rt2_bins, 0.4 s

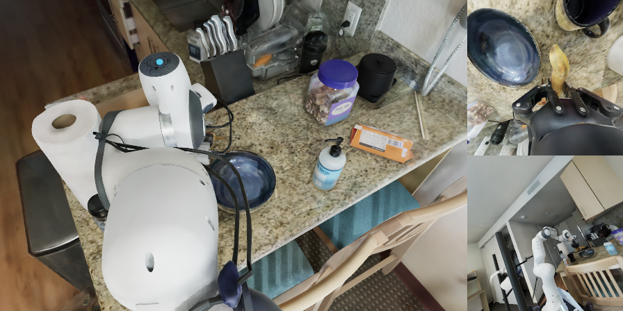R 651 107 106, 19 -3 -98, 5 100 -3, 30. Camera 127 -25 788, 61 2 -79, 3 -100 0

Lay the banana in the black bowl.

0 115 93 121 125 131 127 170
